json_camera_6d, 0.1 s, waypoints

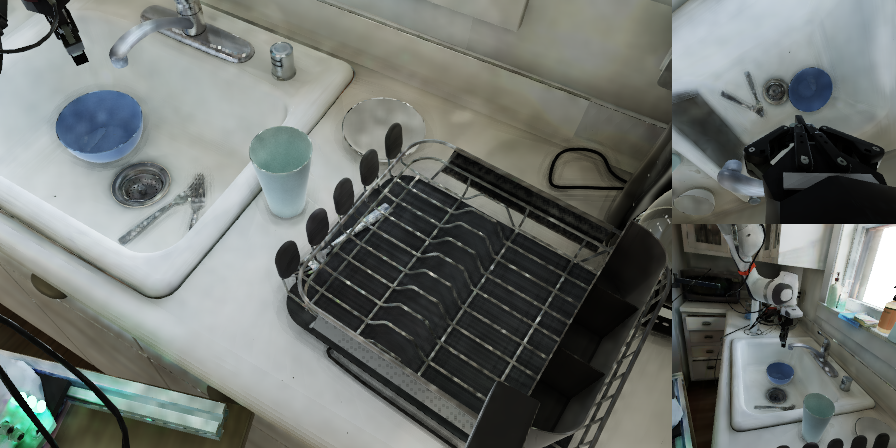R -421 -274 979, 2 52 85, -52 -72 45, 0. Camera 756, 0 -56 -83
{"arm": {"position": [-0.421, -0.274, 0.979], "rotation": [-0.853, 0.456, -0.254, -0.522, -0.722, 0.454], "gripper": 0.000}}

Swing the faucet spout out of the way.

{"arm": {"position": [-0.388, -0.294, 0.955], "rotation": [-0.753, 0.544, -0.369, -0.658, -0.627, 0.418], "gripper": 0.000}}
